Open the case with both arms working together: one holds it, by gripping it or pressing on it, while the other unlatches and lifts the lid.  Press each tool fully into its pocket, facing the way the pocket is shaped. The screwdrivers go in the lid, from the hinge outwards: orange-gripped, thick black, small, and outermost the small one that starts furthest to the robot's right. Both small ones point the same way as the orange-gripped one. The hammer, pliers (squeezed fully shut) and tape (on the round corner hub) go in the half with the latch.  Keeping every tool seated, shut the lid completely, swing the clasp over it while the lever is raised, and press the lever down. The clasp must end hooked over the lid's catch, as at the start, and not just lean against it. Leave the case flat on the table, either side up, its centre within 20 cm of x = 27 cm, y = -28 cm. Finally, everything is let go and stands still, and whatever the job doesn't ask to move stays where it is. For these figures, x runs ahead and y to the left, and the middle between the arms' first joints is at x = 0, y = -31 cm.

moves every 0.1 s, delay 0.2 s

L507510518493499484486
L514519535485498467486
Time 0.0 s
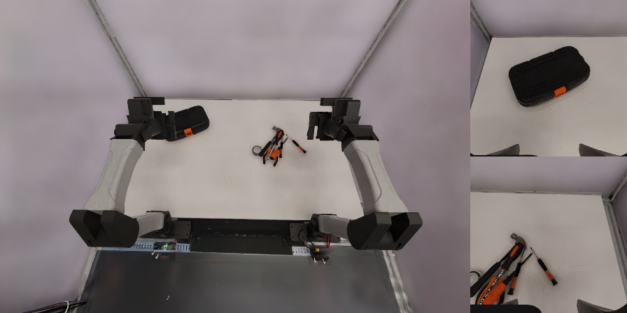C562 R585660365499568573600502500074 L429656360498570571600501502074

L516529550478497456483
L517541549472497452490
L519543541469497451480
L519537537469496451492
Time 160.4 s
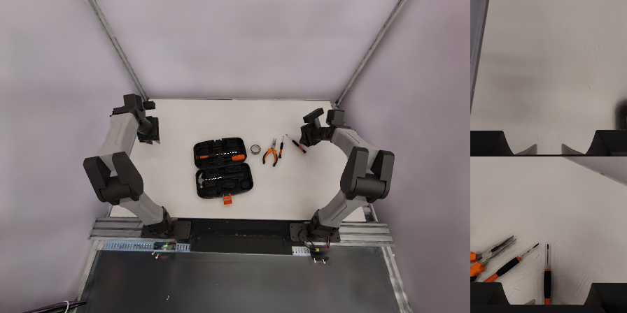C562 R582698382457571556581504558030 L409680364493593536599501515030

hold
R497502511504500499500
R495504522510500499500
R492512520508501499500
R491519512504501500500
R489520502
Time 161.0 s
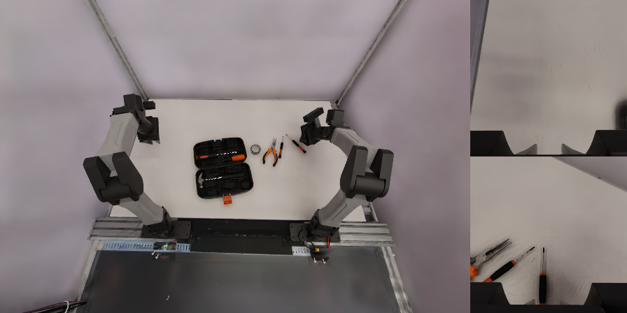C562 R583699386458569559581500558030 L409680364493593536599501515030

R491525494496501501500
R493525491494501500500
R494523491494501500500
R494523489493501500500
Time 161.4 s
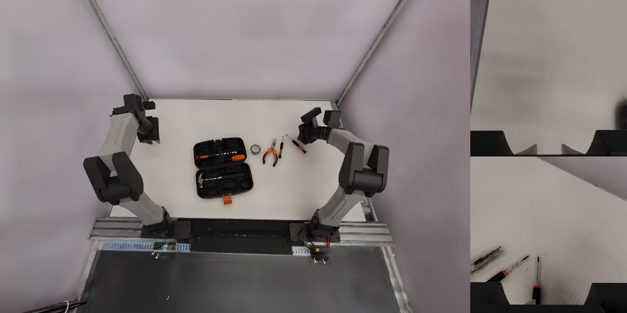C562 R582702389457566561581498558030 L409680364493593536599501515030

R495521489494501500500
R495520489494501500500
R495518489495501500500
R495518488494501500500
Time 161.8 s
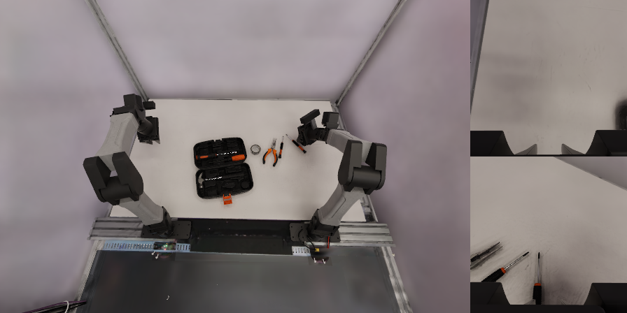C562 R581705389457568559581501558030 L409680364493593536599501515030

R496519487494501500500
R496519487494501500500
R496518487494501500500
R496515488495501500500
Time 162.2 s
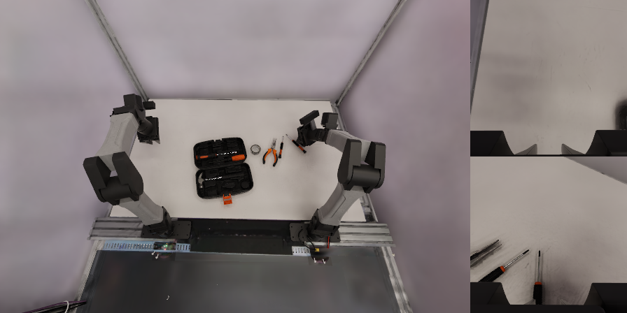C562 R581707389457569558581502558030 L409680364493593536599501515030

R496513488496501500500
R496513488496501500500
R496513488496501500500
R496509491496501500500
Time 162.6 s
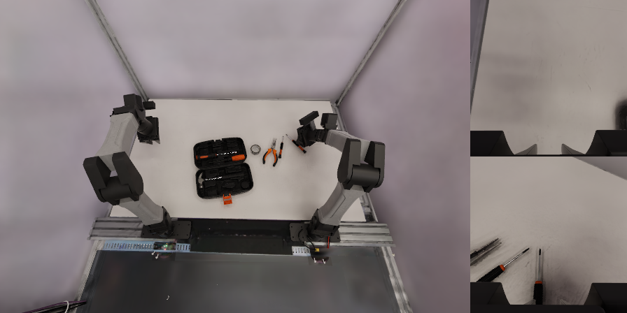C562 R581709388457569557581503558030 L409680364493593536599501515030

R497504496
R498501499
hold
hold
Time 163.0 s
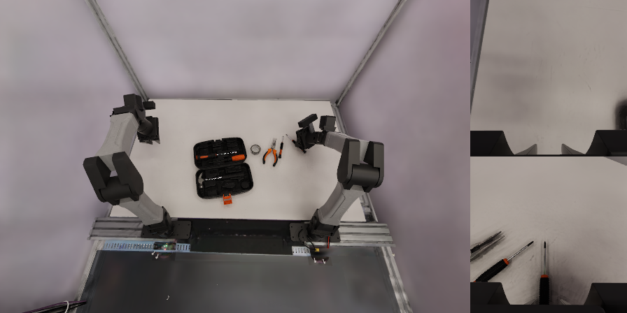C562 R581711386457571555581504558030 L409680364493593536599501515030

hold
R499504492496500500470
R498507485493500501470
R497489482491500501483
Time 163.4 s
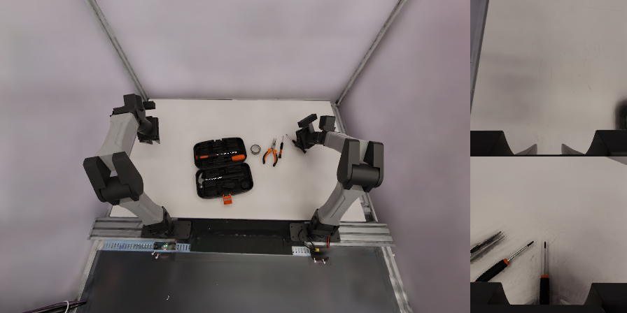C562 R581711386457571555582504557023 L409680364493593536599501515030

R497470480490500501492
R497449483492500501492
R498430494497500501492
R492418508506496500492
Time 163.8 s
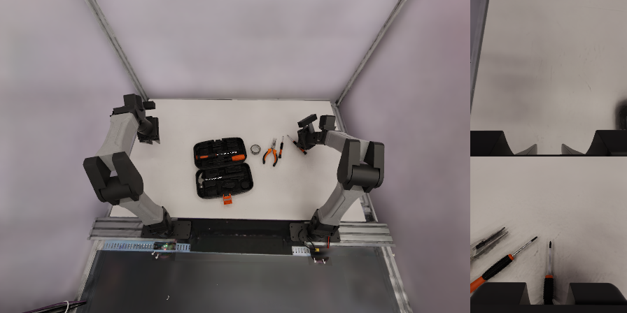C562 R580711382457575550582509557009 L409680364493593536599501515030

R486418513511492499492
R460443505509482500492
R438465496506473501492
R420482490502466502492
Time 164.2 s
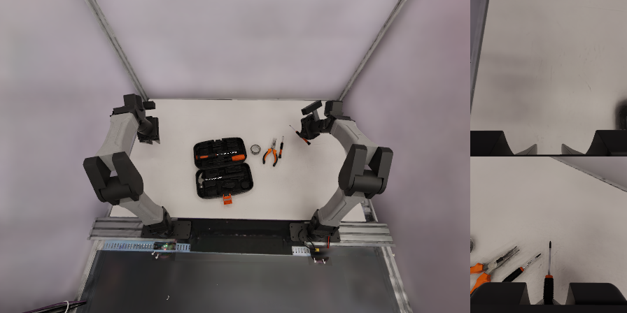C562 R578691386456573553580505559009 L409680364493593536599501515030

R413488488501462503492
R415492491501462504492
R417497490500462504492
R420498486499462504492
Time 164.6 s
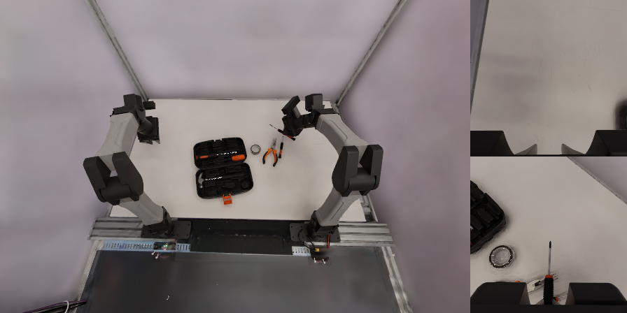C562 R553687384442572538558504582009 L409680364493593536599501515030

R420497484498462504492
R421495484498462504492
R422494484498462504492
R419491501504467507492
